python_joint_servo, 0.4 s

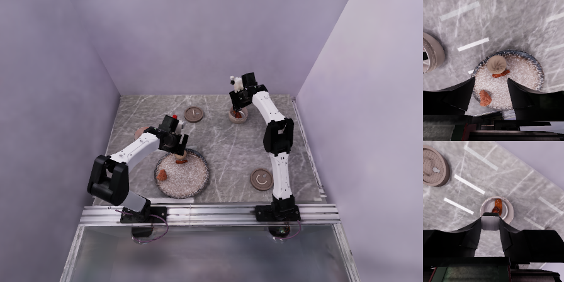R joints 13 137 129 -46 -10 -14, 560 -152 114, 52 30 -80, 50 -86 0, 41. L joints -23 86 58 -38 -2 -6, 291 180 90, 40 -14 -91, -30 -95 1, 82. Camera -177 20 954, 52 -2 -86, -1 -100 2
right.servo_j([0.227, 2.388, 2.246, -0.801, -0.178, -0.240])
right.gripper.move(0.041)
left.servo_j([-0.404, 1.495, 1.012, -0.659, -0.035, -0.097])
left.gripper.move(0.082)

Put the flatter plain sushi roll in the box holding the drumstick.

right.servo_j([0.194, 2.423, 2.336, -0.846, -0.207, -0.254])
right.gripper.move(0.034)
left.servo_j([-0.466, 1.476, 1.002, -0.643, -0.100, -0.176])
left.gripper.move(0.083)
